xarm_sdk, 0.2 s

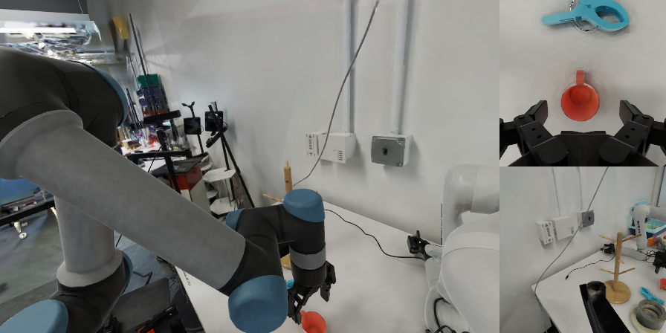R 484 -169 81, 0 0 -100, 100 -8 0, 85. Camera 224 -415 576, 49 81 -32, 82 -56 -15
arm.set_servo_cartesian([484.2, -168.5, 80.9, 179.9, 0.2, 85.2])
arm.set_gripper_position(849)

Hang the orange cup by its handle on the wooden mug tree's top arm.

arm.set_servo_cartesian([483.2, -167.6, 79.4, 180.1, 0.1, 85.2])
